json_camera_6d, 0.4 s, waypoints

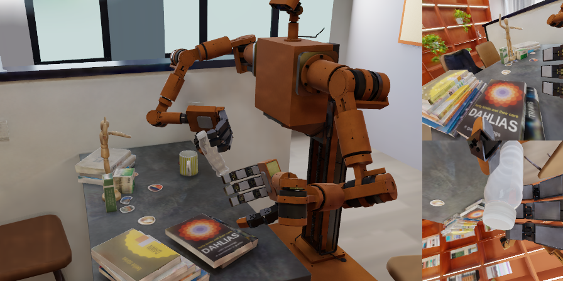R -11 37 1652, -27 81 -51, -44 37 82, 38, tips -130 -50 135, -157 -112 124, -116 -126 125, -89 -148 113. L 77 206 1223, -87 46 -18, -44 -56 70, 121, tips -132 38 143, -217 178 106, -191 208 105, -161 232 94. Camera 761, 0 -94 -34
{"right": {"position": [-0.011, 0.037, 1.652], "rotation": [-0.856, -0.450, -0.253, -0.437, 0.371, 0.819], "gripper": 0.038, "thumb": [-0.130, -0.050, 0.135], "index": [-0.157, -0.112, 0.124], "middle": [-0.116, -0.126, 0.125], "ring": [-0.089, -0.148, 0.113]}, "left": {"position": [0.077, 0.206, 1.223], "rotation": [-0.217, -0.687, -0.693, -0.440, -0.565, 0.698], "gripper": 0.121, "thumb": [-0.132, 0.038, 0.143], "index": [-0.217, 0.178, 0.106], "middle": [-0.191, 0.208, 0.105], "ring": [-0.161, 0.232, 0.094]}}

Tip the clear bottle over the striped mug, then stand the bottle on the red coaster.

{"right": {"position": [-0.011, -0.051, 1.700], "rotation": [-0.920, 0.127, 0.371, 0.373, 0.577, 0.726], "gripper": 0.037, "thumb": [-0.129, -0.050, 0.135], "index": [-0.157, -0.112, 0.125], "middle": [-0.116, -0.126, 0.125], "ring": [-0.089, -0.148, 0.113]}, "left": {"position": [0.077, 0.206, 1.223], "rotation": [-0.218, -0.687, -0.693, -0.440, -0.564, 0.698], "gripper": 0.121, "thumb": [-0.132, 0.038, 0.143], "index": [-0.216, 0.178, 0.107], "middle": [-0.191, 0.208, 0.105], "ring": [-0.160, 0.232, 0.094]}}
